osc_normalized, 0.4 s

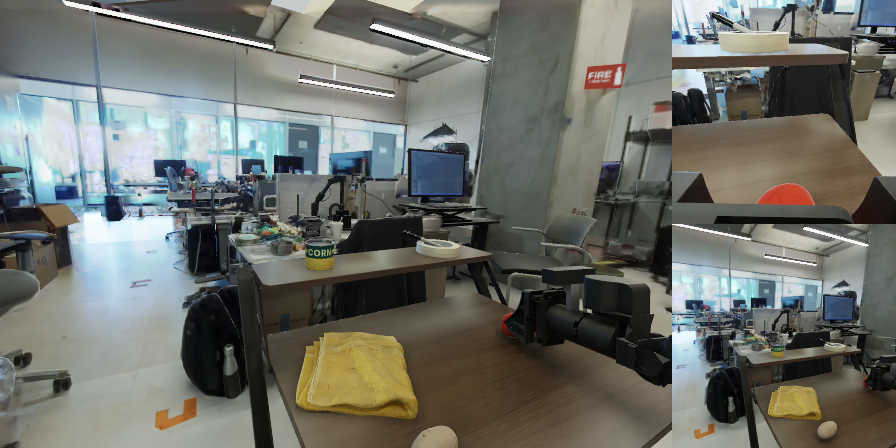R 734 -122 29, 98 -16 -15, -16 -99 0, 41. Camera 361 471 342, 90 -40 -18, -40 -92 3

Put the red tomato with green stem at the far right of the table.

[0.001, -0.001, 0.005, 0.000, 0.000, 0.000, 0.01]
